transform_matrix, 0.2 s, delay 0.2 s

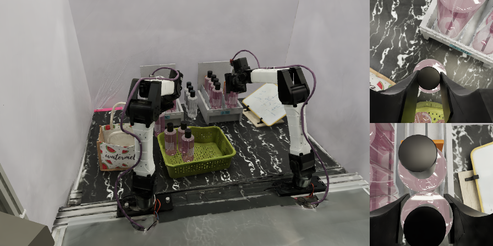R 554 -191 171, 84 -2 -54, -2 -100 0, 50. L 427 216 164, 70 39 -60, 47 -88 -3, 27. Camera -653 264 776, 83 -14 -54, -16 -99 0
right matrix: 0.545 -0.016 0.838 0.554 -0.005 -1.000 -0.016 -0.191 0.839 0.005 -0.545 0.171; gripper: 0.050
left matrix: 0.537 0.473 0.698 0.427 0.265 -0.881 0.393 0.216 0.801 -0.027 -0.598 0.164; gripper: 0.027

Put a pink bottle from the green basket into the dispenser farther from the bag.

right matrix: 0.544 -0.016 0.839 0.554 -0.004 -1.000 -0.017 -0.191 0.839 0.006 -0.544 0.171; gripper: 0.009
left matrix: 0.517 0.482 0.708 0.430 0.271 -0.876 0.398 0.215 0.812 -0.014 -0.584 0.175; gripper: 0.000
